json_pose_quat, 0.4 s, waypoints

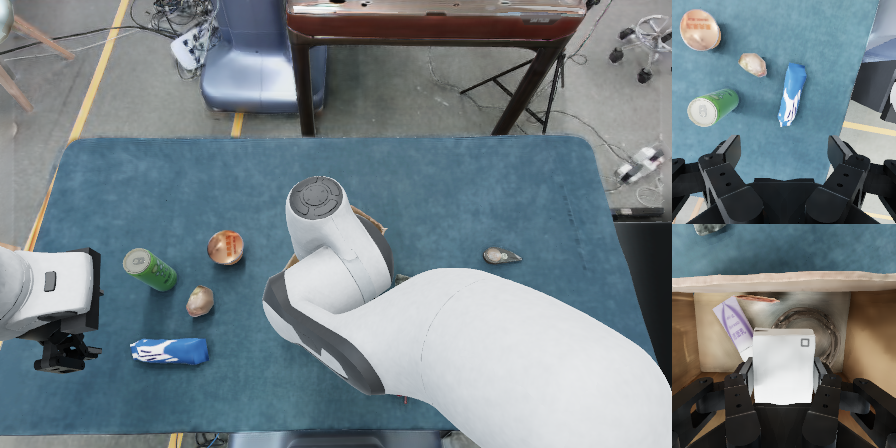R 464 12 113, -1 0 -100, -88 47 1, 48. L 325 334 304, 0 1 -100, -97 -23 -1, 77. Camera 245 -16 875, 39 0 -92, 3 -100 1
{"right": {"position": [0.464, 0.012, 0.113], "rotation": [0.005, 0.513, -0.859, -0.002], "gripper": 0.048}, "left": {"position": [0.325, 0.334, 0.304], "rotation": [0.006, -0.784, 0.621, 0.003], "gripper": 0.077}}

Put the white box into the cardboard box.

{"right": {"position": [0.458, 0.011, 0.050], "rotation": [0.001, 0.512, -0.859, -0.001], "gripper": 0.008}, "left": {"position": [0.324, 0.334, 0.304]}}
